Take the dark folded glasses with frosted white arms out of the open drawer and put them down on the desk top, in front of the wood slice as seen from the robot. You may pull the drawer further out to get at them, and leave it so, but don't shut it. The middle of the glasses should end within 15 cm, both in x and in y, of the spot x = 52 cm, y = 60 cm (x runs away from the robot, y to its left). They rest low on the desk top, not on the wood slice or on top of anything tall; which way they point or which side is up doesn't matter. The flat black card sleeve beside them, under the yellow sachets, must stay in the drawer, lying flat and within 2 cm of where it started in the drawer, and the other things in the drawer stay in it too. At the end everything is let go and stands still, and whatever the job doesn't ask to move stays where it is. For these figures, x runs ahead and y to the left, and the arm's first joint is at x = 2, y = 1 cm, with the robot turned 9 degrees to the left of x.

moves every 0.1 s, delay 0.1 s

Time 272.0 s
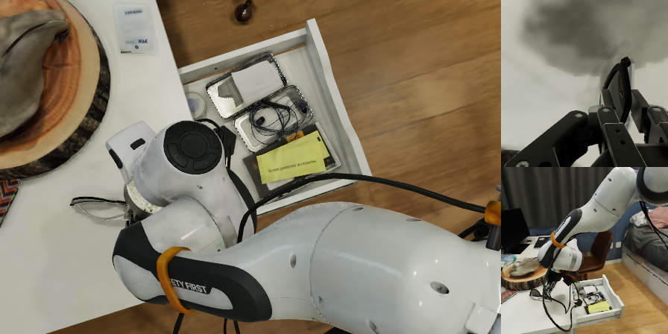C584 R452746257462591482492478403022e558616229

R492506502
R493503502
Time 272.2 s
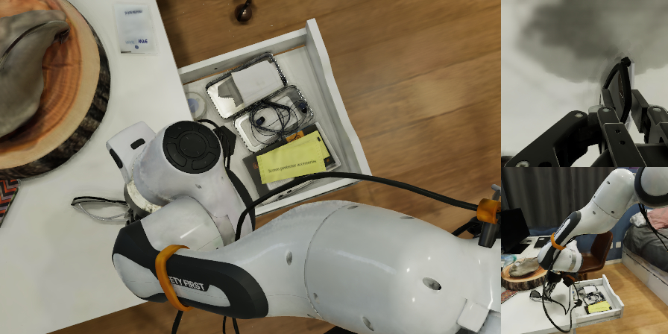C584 R452748258462591482492478403022e557617229

R493502502
R494502502
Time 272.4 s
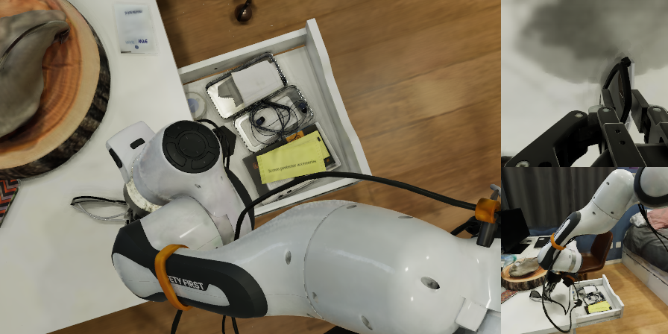C584 R451748258462591482492478403022e557617229

R494502501503501499526
R494503501503501499526
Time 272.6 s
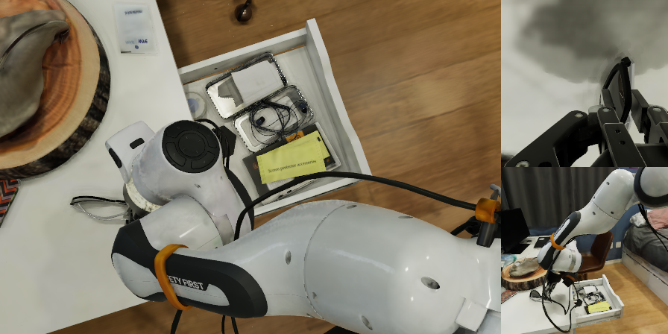C584 R451748258462591482492478403022e557617229

R495503501502501499526
R496502501502501499519
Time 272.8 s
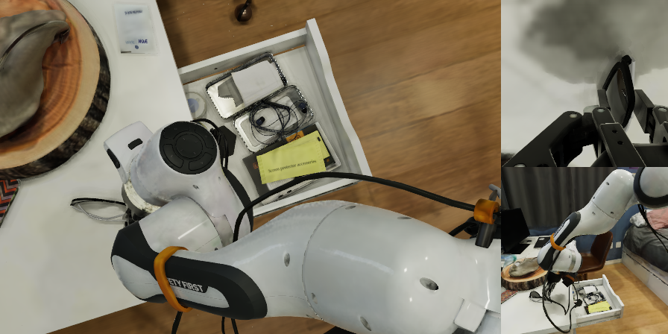C584 R451748258462591483492479403033e557618229

R497502501501501500510
R499501501
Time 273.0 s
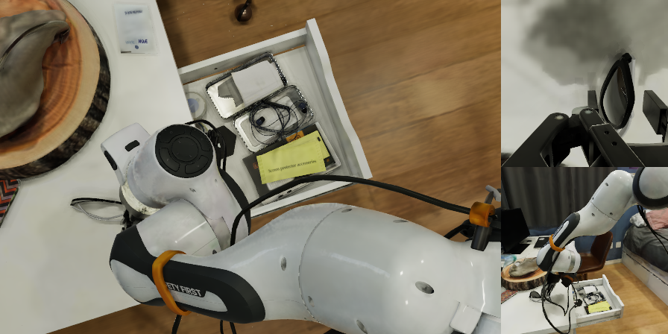C584 R450748258463591484491479403047e556618228

hold
hold
